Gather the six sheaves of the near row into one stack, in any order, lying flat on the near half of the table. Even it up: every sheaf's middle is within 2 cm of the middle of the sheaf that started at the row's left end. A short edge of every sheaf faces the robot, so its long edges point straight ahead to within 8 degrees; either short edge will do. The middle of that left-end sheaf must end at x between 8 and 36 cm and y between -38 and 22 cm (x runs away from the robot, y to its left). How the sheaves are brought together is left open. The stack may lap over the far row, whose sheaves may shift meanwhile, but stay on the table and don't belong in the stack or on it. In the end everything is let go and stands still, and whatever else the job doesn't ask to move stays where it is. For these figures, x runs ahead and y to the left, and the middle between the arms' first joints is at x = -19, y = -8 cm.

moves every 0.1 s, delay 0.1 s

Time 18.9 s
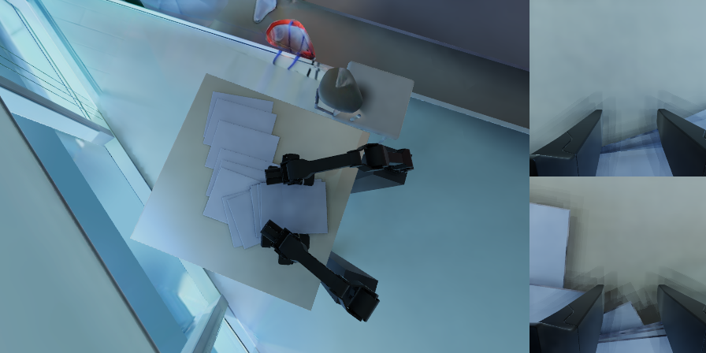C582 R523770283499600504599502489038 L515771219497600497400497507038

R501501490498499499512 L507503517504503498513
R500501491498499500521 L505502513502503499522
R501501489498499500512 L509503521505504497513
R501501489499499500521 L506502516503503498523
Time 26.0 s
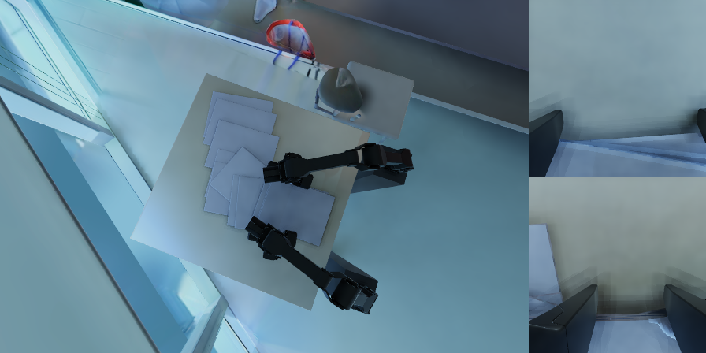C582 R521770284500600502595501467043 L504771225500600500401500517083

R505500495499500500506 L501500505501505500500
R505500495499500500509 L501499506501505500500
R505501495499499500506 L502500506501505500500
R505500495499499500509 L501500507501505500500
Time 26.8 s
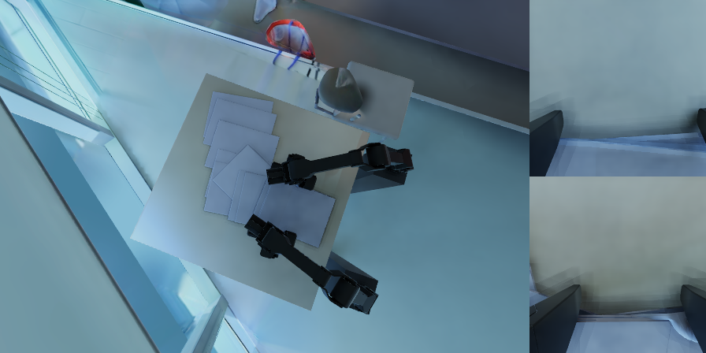C582 R525770283501600502594500467064 L503771226500600499404500529083

R504501495499499500505 L501499509
R504501495499499500509 L502499509
R505500494499499500506 L502500510
R505500494499499500508 L502499510
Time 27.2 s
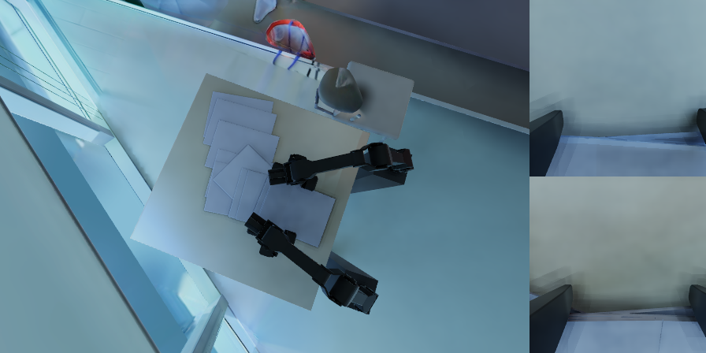C582 R526770283500600502594501467074 L503771227500600498405500532083

R504500493499499500505 L502499510
R503500495 L502499509
R502500493 L502498509
R501500491 L503498509
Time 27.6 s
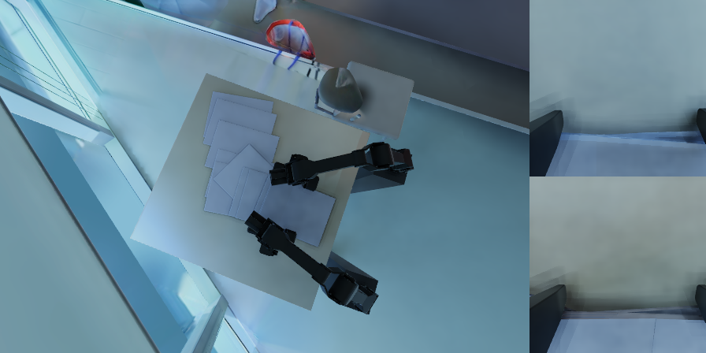C582 R527770283500600503594501466080 L504771228500600497405501532083

R500501492 L502498509
R501500492 L502499508
R501500494 L502499507
R502500496 L501498504
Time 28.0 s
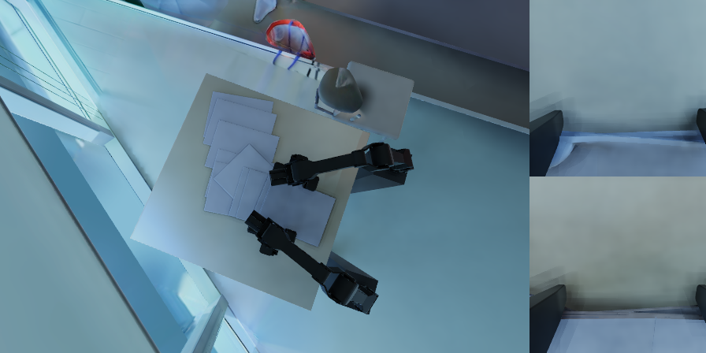C582 R527770283500600504594501466081 L504771228500600497405501532083

R502500498 L501498503
R502501497 L501498504
R502501497 L500499503
R503500499 L500500501
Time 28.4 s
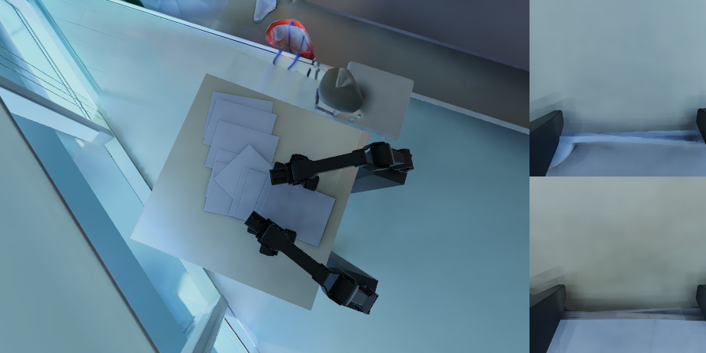C582 R527770283500600502594501466081 L504771228500600499405501532083

R503500500 L500499500
hold
R501500498 L500499502
R501500498 L500498502
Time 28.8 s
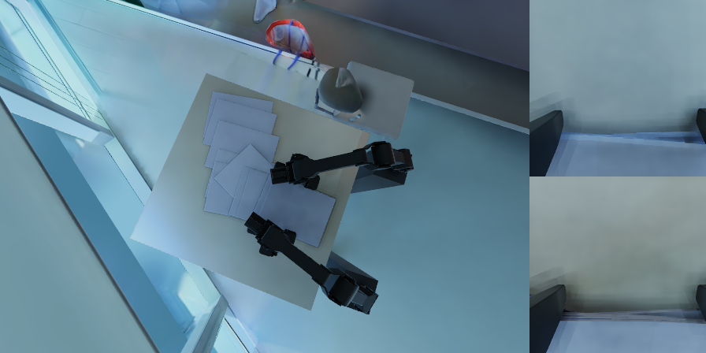C582 R528770283500600501594500467081 L504771228500600500405500532083

R500500498 L500499502
R500500500 L500500500
R500500500
hold
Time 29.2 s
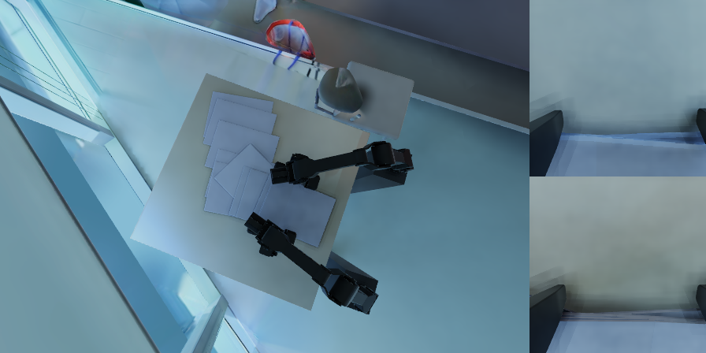C582 R528770283500600501594500467081 L503771228500600500405500532083

hold
hold
hold
hold
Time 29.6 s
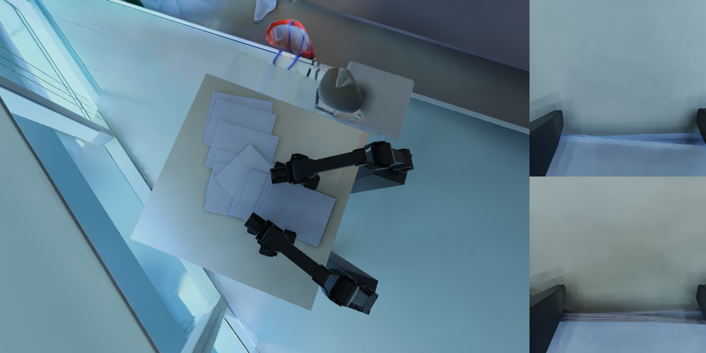C582 R528770283500600501595500467081 L503771228500600500405500532083

hold
hold
hold
hold
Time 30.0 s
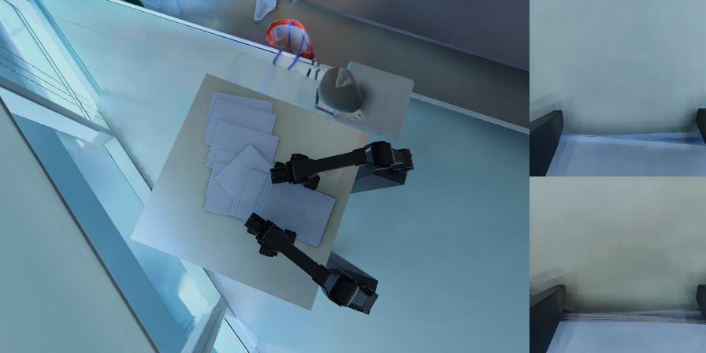C582 R528770283500600501595500467081 L504771228500600500405500532083

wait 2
R501496503 L498496497
R502493506 L497492494
R505483501500494500500 L494483500501505503460
R506475496500489501500 L492476505501509507460
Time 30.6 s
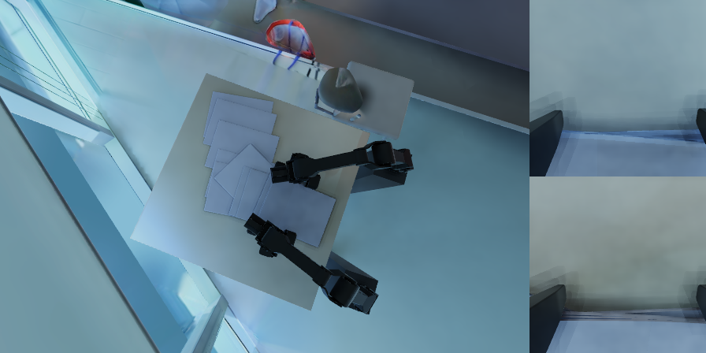C582 R529769283501600500595499469081 L503769228501600502406500533076

R513476486500480501500 L485476517503517513460
R519483480501474501500 L479481526504521516460
R527492472501468501500 L472489535504526518476
R532497467501466500500 L468493542505528520493
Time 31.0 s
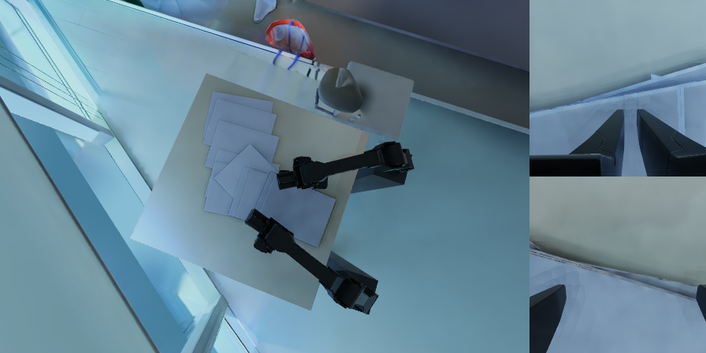C582 R535761277500600500600500498081 L497761236485598509418482555004

R537499461501464500500 L463496549506529521500
R539499458500462500500 L461495552506530522500
R540499456500461501500 L459494554506532523500
R541500457500461501500 L459494554506532523500
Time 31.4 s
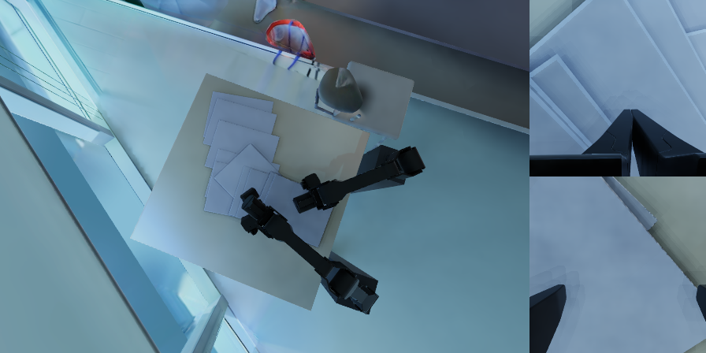C582 R550761260500600500588500548081 L483760256465589529455457579000

R538502460501463501500 L462498551506530522500
R535505462501465500500 L466500547506528521500
R527511471500468500500 L473507537505526519500
R521516478500471501500 L479511529504524517500
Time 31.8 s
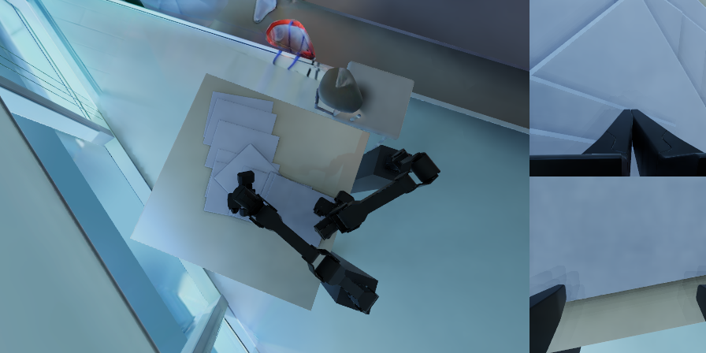C582 R565763244500600500552500585081 L469761277459574553505443582000

R510516489500484501500 L488515514502513509500
R502513497500495501500 L496515504500504503500
R498510502 L498512498
R499508501 L499512498
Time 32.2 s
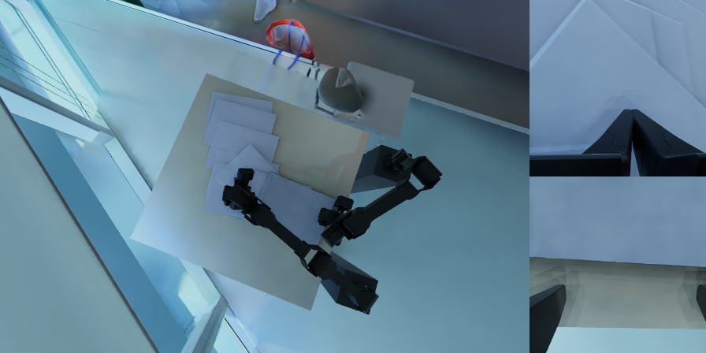C582 R569768240500600500534500594081 L465765282461567563525442578000

R499506501 L499512498
R498505501 L500513498
R498502501 L500513497
L501512498
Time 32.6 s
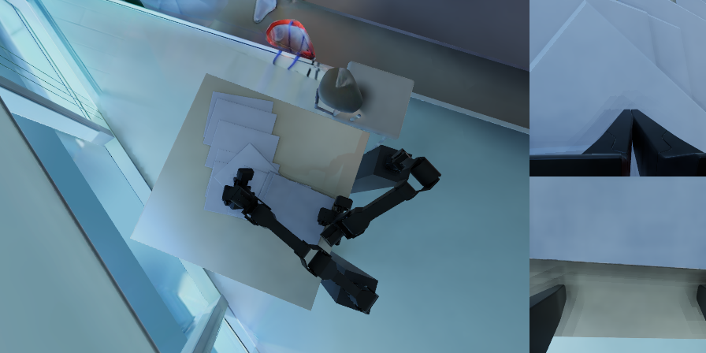C582 R569770240500600500534501594081 L465765283459566564526442577000

L501511497
L501512496
L501512496
L501511497
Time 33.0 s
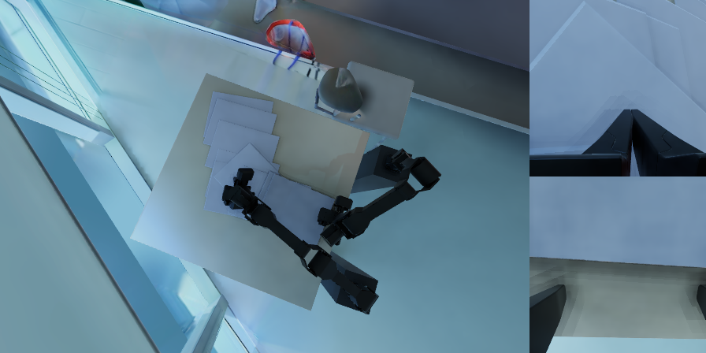C582 R569770240500600500534501594081 L465765283459565564527442577000

L501511497
L501512497
L501511497
R499501502 L501511497
R499501502 L501512496
R499501501 L501511497
R499502501 L501512497
L501511497
R499501501 L501505496495506505500
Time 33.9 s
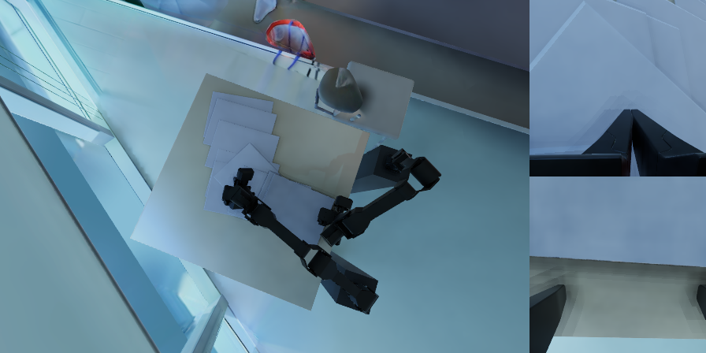C582 R569770240499600499534501594081 L465765283459565564527442577000

L500498494491512511500
L500502494485520519500
L498504496482524525500
L499505498483524525500
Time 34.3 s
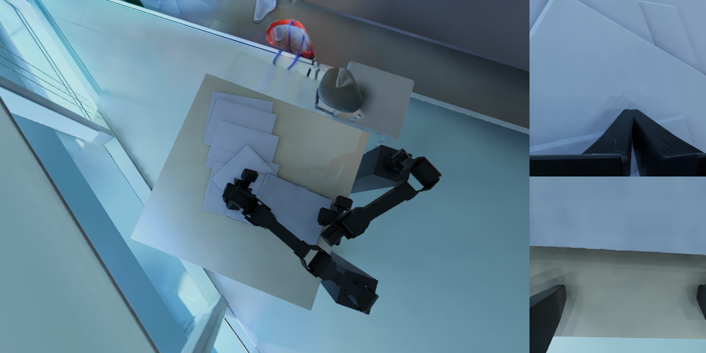C582 R569770240499600499534501594081 L465767282461567563551459576000

L499504499486520521500
L499505499493511512500
L499507498497503504500
L499505499
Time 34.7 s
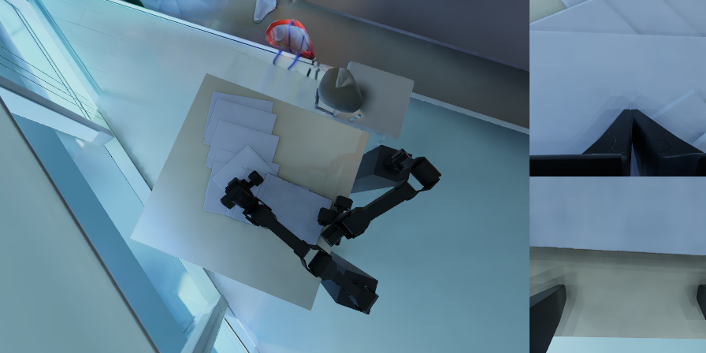C582 R569770240499600499534501594081 L465768282460566563576485564000

L499503498
R499501502 L499502497
R499502501 L499503498
R499501501 L499503498
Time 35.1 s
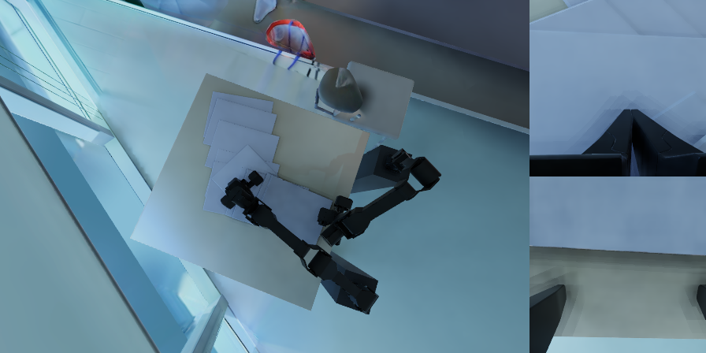C582 R569770240499600499534501594081 L465768282460566563575485564000

L499501499
hold
L499501498
hold
R499501502
hold
R498499501 L500502499498500499500
R498497502 L501502499496500498500
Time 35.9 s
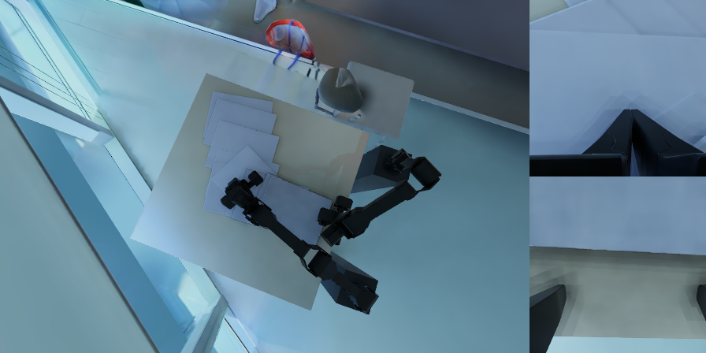C582 R569770240499600499534501594081 L465768282460566563575485564000

R495498502 L502501500497500498500
R491499503 L504500500
R486499503 L506501499498501499500
R483498503 L508502499497501498500
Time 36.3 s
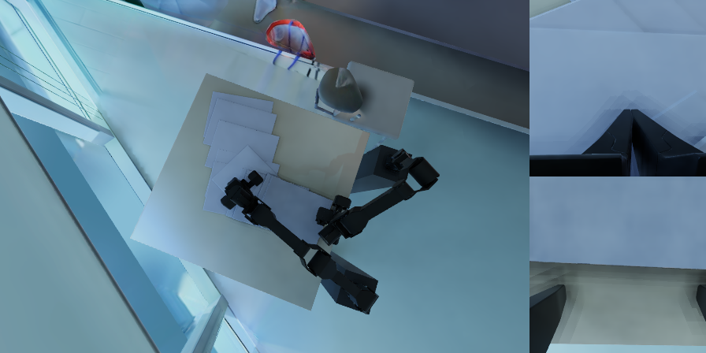C582 R567770240500600500534500594081 L466769281461569561575485565000

R480498505 L510501499496501497500
R478498507 L510501498495501497500
R476498508 L512501498494502497500
R475498508501501500500 L512501498495502497500
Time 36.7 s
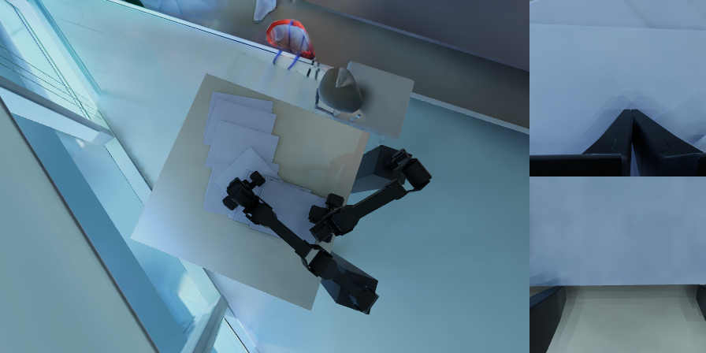C582 R559770242500600500534500594081 L468769280463574557575487565000

R477498508 L511501498496502497500
R477498508 L511502497495501497500
R479498508 L510501498496501497500
R481498507 L510500499496501497500
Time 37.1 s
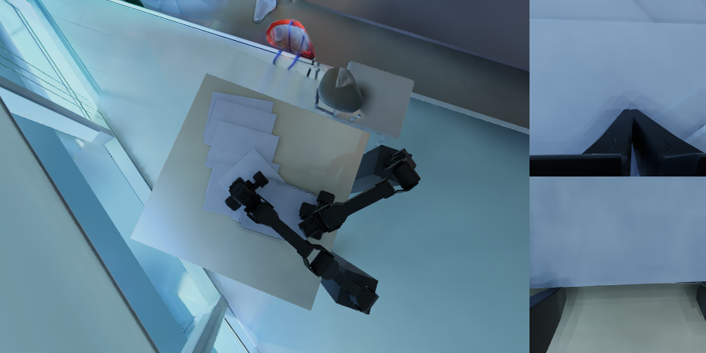C582 R551770245501600500535500594081 L472769278467578553575488565000

R485499505 L507502498497501498500
R488499505 L506500499
R493498504 L505501501
R495498503 L504501501
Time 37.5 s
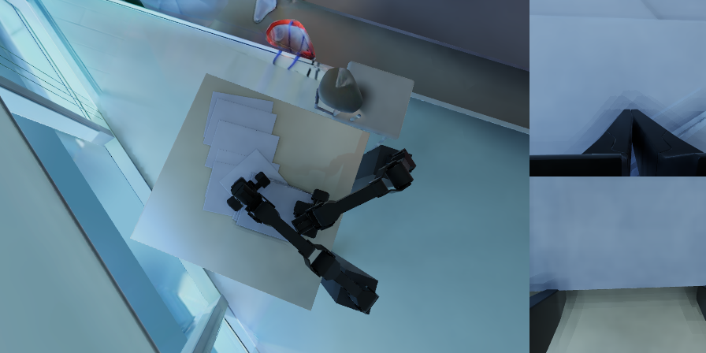C582 R546770247501600500534500594081 L474769278468580551575489565000

R501496502 L501496501
R505492501 L499491502
R508482510 L498479500
R507473520500500502500 L499470498501500501500
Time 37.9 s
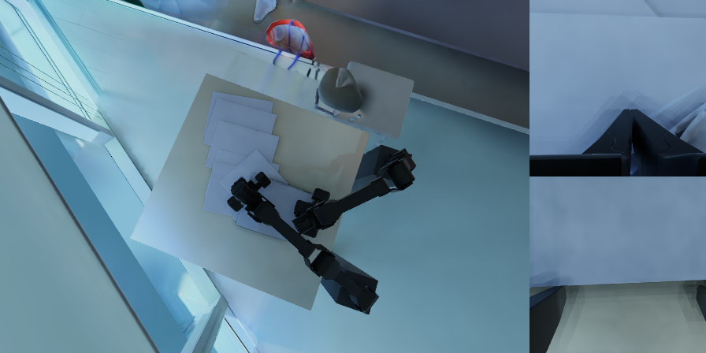C582 R547768247500600500535500594081 L475768277470581550575488565000

R503469532500498504500 L498465482498496499500
R502471539501497505500 L497465467495492496500
R494474548502495509500 L496470444492487493500
R489475555502494511500 L494474430491483492500
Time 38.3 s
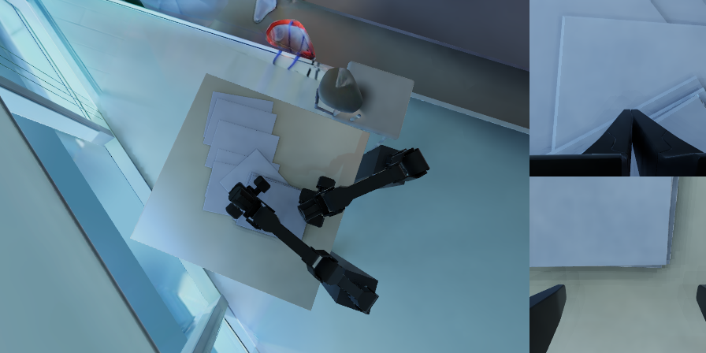C582 R549757260495600500532501595081 L474757267470585544570489570000

R485479560502493512500 L494479420490481492500
R485482561501493512500 L494481417490481492500
R488486559501494511500 L496485425491483492500
R492489557501494510500 L496487433492485493500
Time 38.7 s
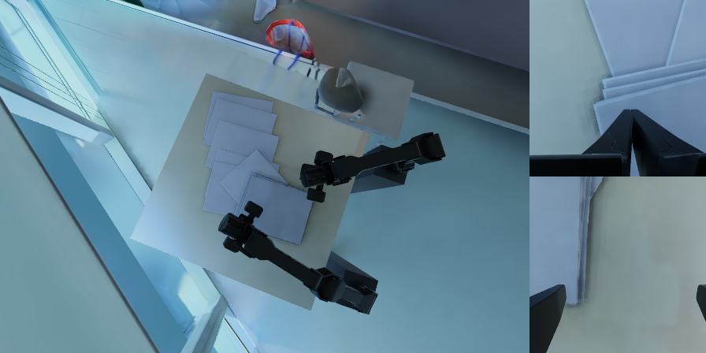C582 R544749284480598501522504597081 L471750235472593522548494587000

R495493543501496507500 L497490453494489496500
R497496531501497505500 L499493468496493497500
R498496514501499503500 L500495486498497499500
R500498506 L499495497
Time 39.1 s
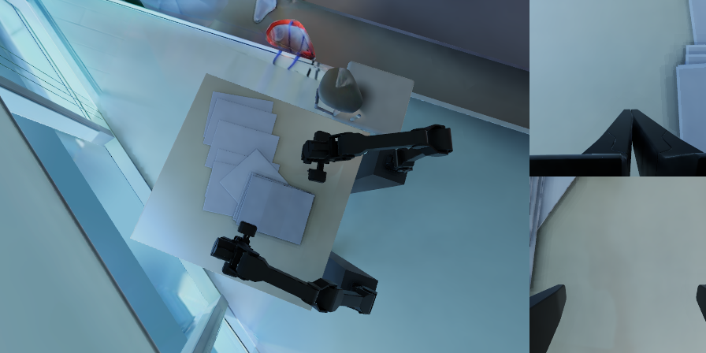C582 R542747299471596500516505599081 L470747217476596511535498594000

L499496502
R500499502 L500496503
L500496501
R500498502 L500496502
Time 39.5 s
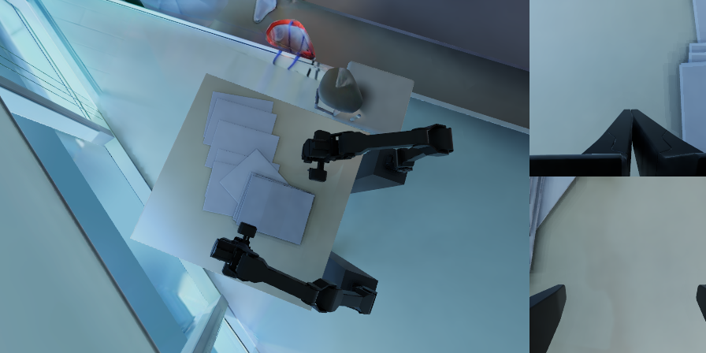C582 R542747299471596500515505599081 L470747217476597510535499594000

L499496501
L499498500
hold
hold
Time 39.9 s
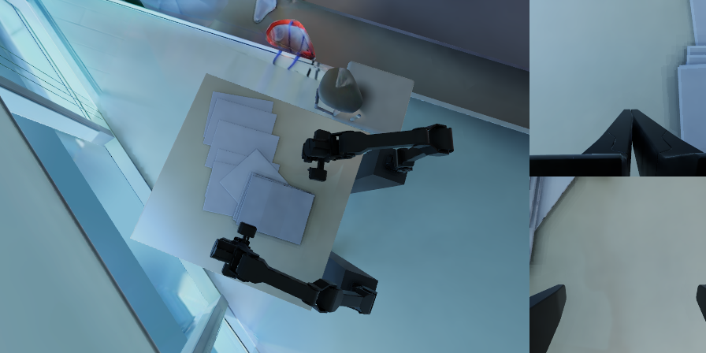C582 R542746299470595501516504599081 L469746217475596511535499594000

hold
hold
R500503489499501499500 L500502511501502502500
R501506478499501497500 L500506521503505502500
R504510461499502494500 L500508536505509504500
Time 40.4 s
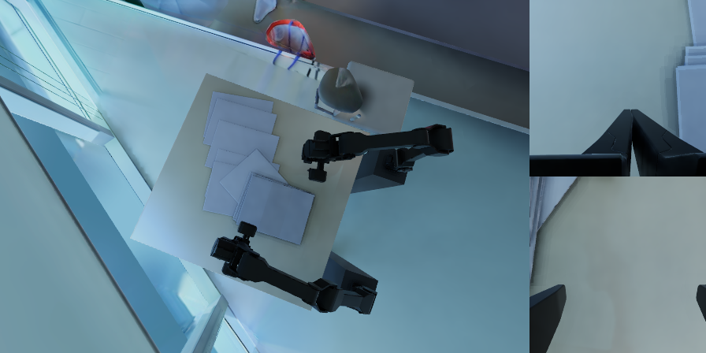C582 R542747297471596500516505599081 L469747219474596512536498593000

R505512453500504493500 L500510543506511505500
R506515444499505491500 L499514552507512507500
R506517440499505491500 L500517557507513507500
R506519438499505490500 L500519558508514507500
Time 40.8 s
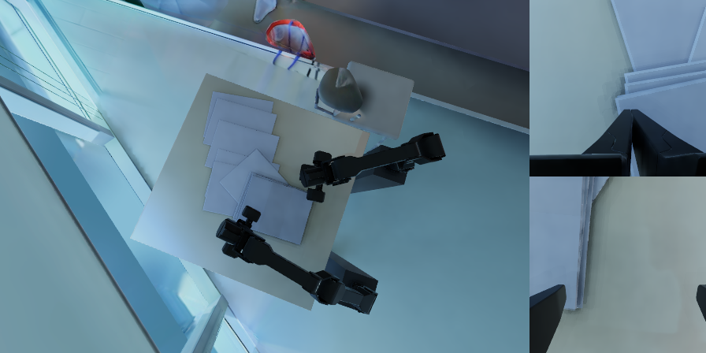C582 R543752277481598501522503598081 L470752237470592524550494586000

R506520437499505490500 L500519559508515507500
R505518442499505491500 L500517554507513506500
R505517446499504492500 L500515549506512506500
R504514459499503494500 L500512538505509505500
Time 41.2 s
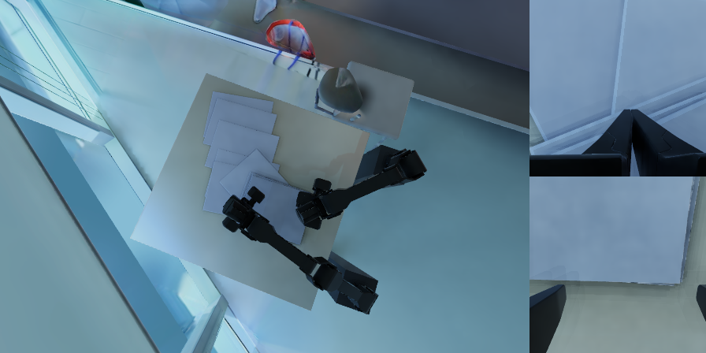C582 R545760253494600501529501596081 L470760260468586539566490574000

R504512468499502495500 L500512530504507504500
R502515484500501497500 L499513515502504502500
R501517495 L500515505
R500516501 L500514500
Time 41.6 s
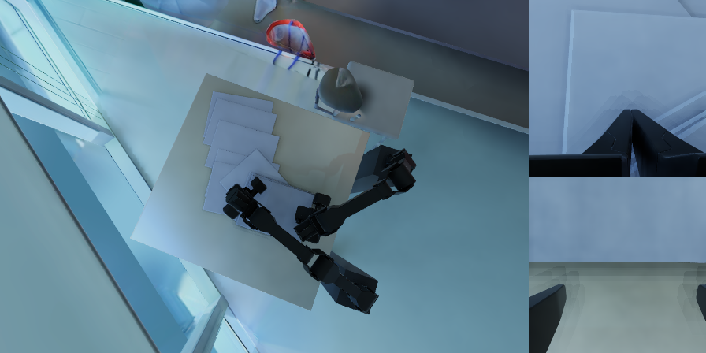C582 R547765242500600500531500595081 L471765270468583546573490568000

R501512501 L500512501
R501508500 L500508500
R501506500 L501507500
R499503501 L500506499
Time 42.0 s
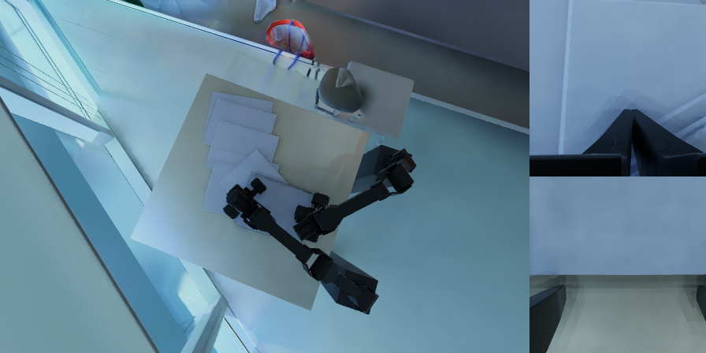C582 R547769243500600500531500595081 L470769270468583546573490568000

R497501501 L501506499
R495501502 L504504499499500499500
R494501502 L507504498497500498500
R494500502 L509504497496501497500
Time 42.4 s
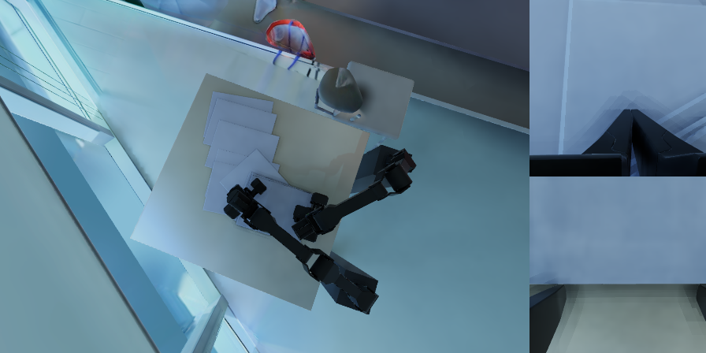C582 R545770243500600500531500595081 L470769270468582547573490568000

R495500502 L510504496496501496500
R497500501 L510504496496501496500
R497500502 L511505498496501496500
R497500501 L509504498497501497500
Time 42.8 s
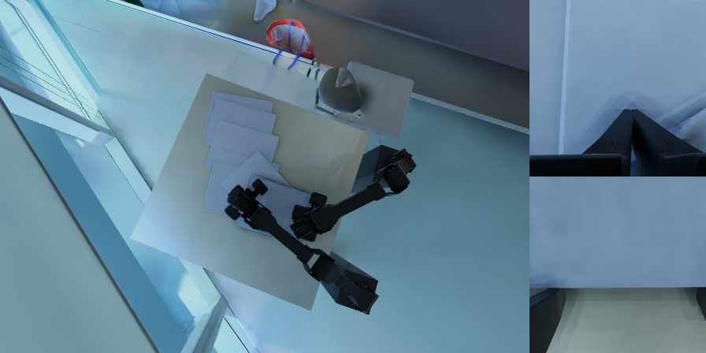C582 R545770243501600499531500595081 L472769268470585543573492568000

R497500501 L508505499498501498500
R497500502 L507506500
L505506500
L504504500
